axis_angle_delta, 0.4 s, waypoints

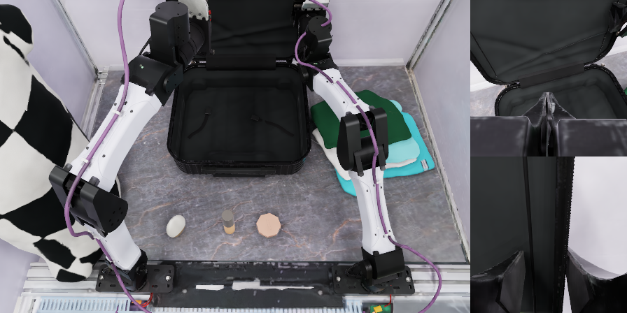R 706 -160 321, 96 -3 29, -3 -100 1, 41. L 478 98 417, 94 -28 -20, -29 -96 0, 0. Camera -171 5 969, 49 4 -87, 1 -100 -4

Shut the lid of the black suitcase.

right position: 0.2 -0.2 0.8; rotation: 0.41 -0.21 0.89 1.3; gripper: 0.0
left position: 0.0 0.0 0.0
